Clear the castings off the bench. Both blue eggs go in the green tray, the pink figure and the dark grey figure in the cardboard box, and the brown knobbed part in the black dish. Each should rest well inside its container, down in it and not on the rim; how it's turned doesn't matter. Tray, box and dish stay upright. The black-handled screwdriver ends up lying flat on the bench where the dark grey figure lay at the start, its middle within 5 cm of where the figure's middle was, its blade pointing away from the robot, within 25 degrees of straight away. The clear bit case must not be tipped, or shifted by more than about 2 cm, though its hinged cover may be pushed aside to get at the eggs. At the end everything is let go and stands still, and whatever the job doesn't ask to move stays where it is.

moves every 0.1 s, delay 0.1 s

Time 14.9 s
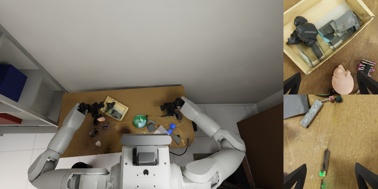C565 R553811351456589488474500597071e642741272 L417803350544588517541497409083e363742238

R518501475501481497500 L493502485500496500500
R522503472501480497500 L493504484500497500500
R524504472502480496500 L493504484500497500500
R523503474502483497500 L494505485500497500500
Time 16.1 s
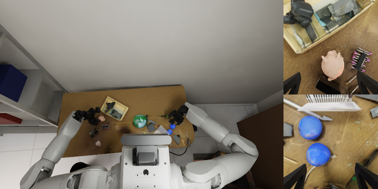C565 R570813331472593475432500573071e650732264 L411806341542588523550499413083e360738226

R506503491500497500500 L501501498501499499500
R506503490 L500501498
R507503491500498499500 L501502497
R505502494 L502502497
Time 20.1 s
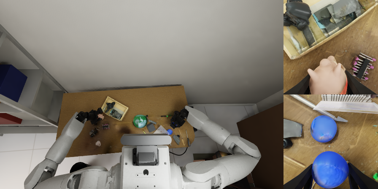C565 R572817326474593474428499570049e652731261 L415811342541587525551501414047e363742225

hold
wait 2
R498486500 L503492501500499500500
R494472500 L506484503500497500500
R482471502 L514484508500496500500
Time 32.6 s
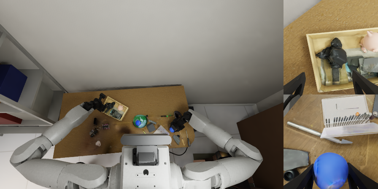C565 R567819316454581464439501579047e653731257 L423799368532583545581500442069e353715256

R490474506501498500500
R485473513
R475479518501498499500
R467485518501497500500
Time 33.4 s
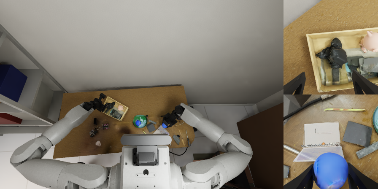C565 R547807324456581461434501575047e644740268 L423799368532583545581500442069e353715256

R465499518
R465499519501498500500
R465499519501498500500
R465499519501498500500
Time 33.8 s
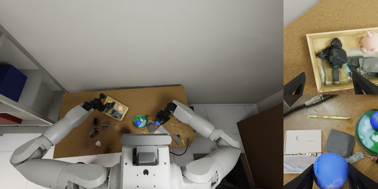C565 R534807330458581459431501572047e634747277 L423799368532583545581500442069e353715256

R465500519501498500500
R466502518501497500500
R465503518
R465504518500498500500
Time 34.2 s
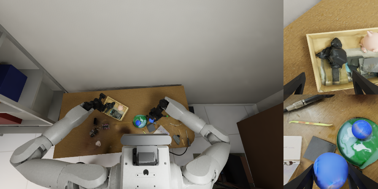C565 R520808336459581458428500570047e622752286 L423799368532583545581500442069e353715256

R467509517500497500500
R467512517
R472518514501498500500e473503520
R479520511e479501517
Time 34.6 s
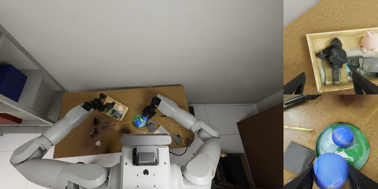C565 R508813340461581456426500567047e611756293 L423799368532583545581500442069e353715256

R488514511501499500500
R494512510
R498514507501499500500
R499514504
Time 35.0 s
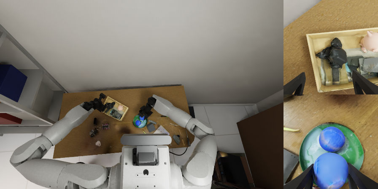C565 R504819343461581456424500565047e606757296 L423799368532583545581500442069e353715256

R499513502
R497510502
R499507502e498497505
R501507501e500496504
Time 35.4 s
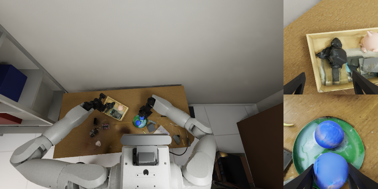C565 R503823343462581456424500565047e604758297 L423799368532583545581500442069e353715256

R503507502
R502505506
R502506505
R501504503500500499515
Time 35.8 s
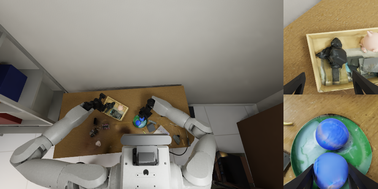C565 R504826342462581455424500565047e604758297 L423799368532583545581500442069e353715256

R500502502500500500515
R500500503500500500511
R501500503
R502501503
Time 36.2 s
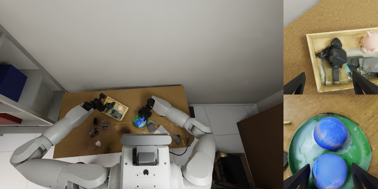C565 R503826343462581455424500564061e603758297 L423799368532583545581500442069e353715256

R501500503
R501500502
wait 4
R500484500
R500469500
R507455496501493500494
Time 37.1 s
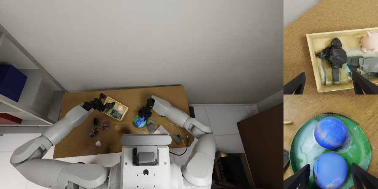C565 R503822342463581454423501564061e605756298 L423799368532583545581500442069e353715256

R518451495501487499494
R529465492500486499492
R532479489501488499500e526474505
R534488485500489498500e528474503
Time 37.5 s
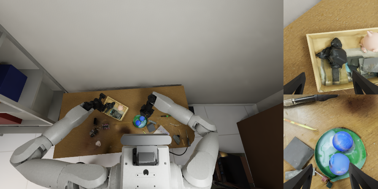C565 R510807339472581449413501549051e611749301 L423799368532583545581500442069e353715256

R538493484500489497500
R535492489501490499500
R535496485501490499500e525477497
R535499482500490498500e526474497
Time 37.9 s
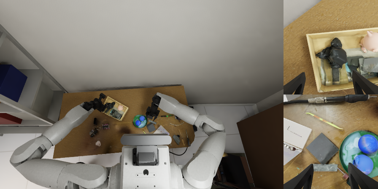C565 R524805332483582445406504534051e620742300 L423799368532583545581500442069e353715256

R537497485501491498500
R535495489502492499500
R536498485501492499500
R536500482501492498500e524475492
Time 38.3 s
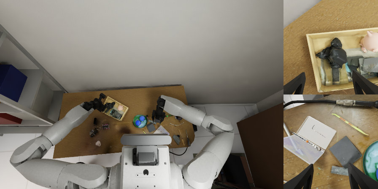C565 R537804326491582444403504522051e629734297 L423799368532583545581500442069e353715256

R536501481500492498500e523472493
R537497485502492498500e523474490
R536493490503493499500
R536496487502493499500
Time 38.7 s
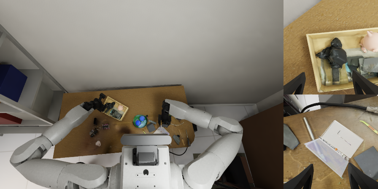C565 R551804320499583445401507511051e638727292 L423799368532583545581500442069e353715256

R536500481501494498500
R536502479501494498500
R535501480501494498500
R536501480501495498500
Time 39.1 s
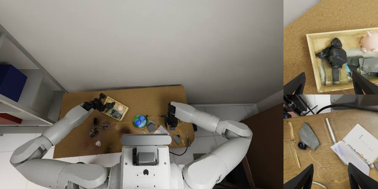C565 R564804314506585447400509502051e646722284 L423799368532583545581500442069e353715256

R536501479501495498500
R536501479501496499500
R535501479501497499500
R535501479501497499500
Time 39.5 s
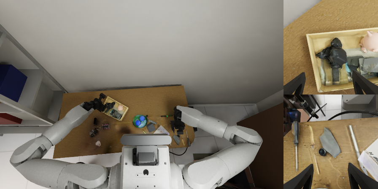C565 R578804307511586450401510495051e653717274 L423799368532583545581500442069e353715256

R535501478501496498500
R534504478501497498500
R533507479501498499500
R531507480501498499500
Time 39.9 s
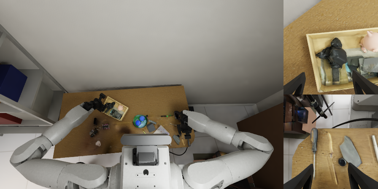C565 R591805301515587454401512490051e658712264 L423799368532583545581500442069e353715256

R522505484
R514508488500500499500
R510512492501499500500
R508514492
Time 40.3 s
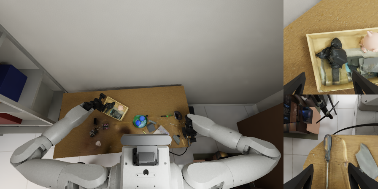C565 R598808297517588456402513489051e661709258 L423799368532583545581500442069e353715256

R508512492
R508509493500500499500
R507507494e501504492
R506507494e501504492
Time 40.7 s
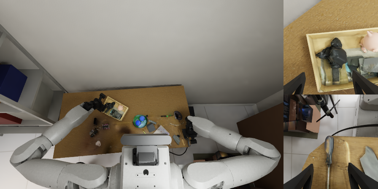C565 R600812296517588457402513488051e661710257 L423799368532583545581500442069e353715256

R506509491
R507509490499500499500
R505506493
R504503496
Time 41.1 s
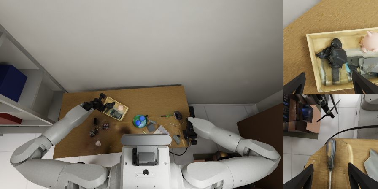C565 R601814295518588457402514488051e661711255 L423799368532583545581500442069e353715256

R502502497
R501501498
R501501498
R501501497
R501501497
R501501498
hold
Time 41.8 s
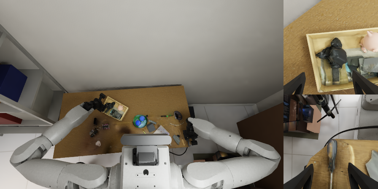C565 R602815294518588457402514488051e661711255 L423799368532583545581500442069e353715256

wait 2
R502501495
R503503490
R504513490
R502521492
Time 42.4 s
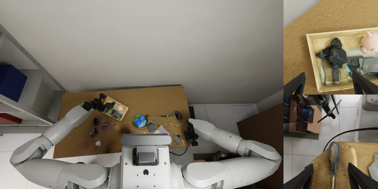C565 R604817292518588457402514488051e661711254 L423799368532583545581500442069e353715256

R501525494500500500495
R499525496500499500495
R498519496500499500490
R498513498500500500493
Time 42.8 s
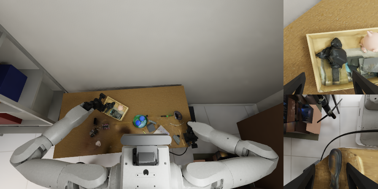C565 R605826290519588457402515487042e660714254 L423799368532583545581500442069e353715256

R498506499500500500488
R499502501500500500488
R499501501500500500488
R498501501500500500488
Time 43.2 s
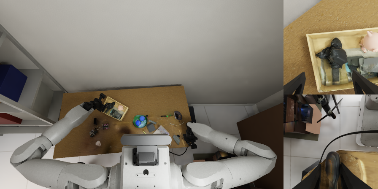C565 R605827289519588457402515488024e660715254 L423799368532583545581500442069e353715256

R498500501500500500488
R498500501500500501489
R498500501500500501494
R498500500500500501494
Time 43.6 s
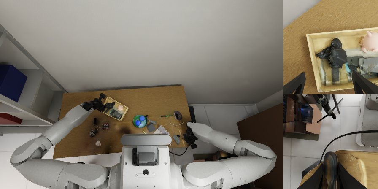C565 R605827290519588457402515488020e660715254 L423799368532583545581500442069e353715256

R498494500500500500494
R499487500500500500504
R500476501
R502467502
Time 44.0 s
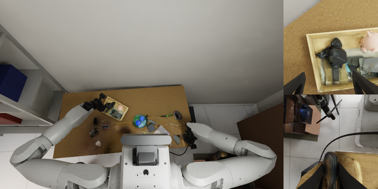C565 R603824288518588456402514487020e660714254 L423799368532583545581500442069e353715256

R505477504
R505490504
R504498501
hold
